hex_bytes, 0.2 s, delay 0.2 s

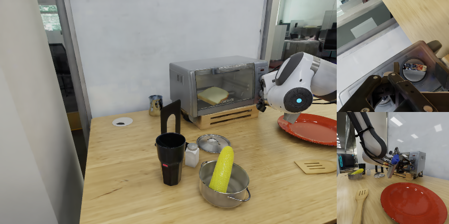R 408 293 823, 21 28 94, -49 86 -15, 56. Camera 407, -1 41 91, 100 3 0

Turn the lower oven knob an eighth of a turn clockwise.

7FE7FF7FE80180B7F8D40
